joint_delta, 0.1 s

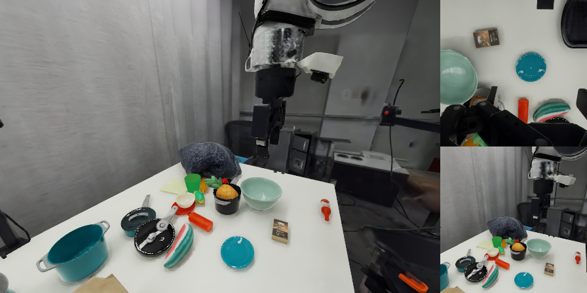R joints 1 -7 2 -123 0 116 4, 509 26 335, -2 -1 -100, 2 100 -1, 88. Camera 428 357 457, 51 -80 -33, -84 -53 -1

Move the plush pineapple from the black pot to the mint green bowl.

R486582485573492522474500
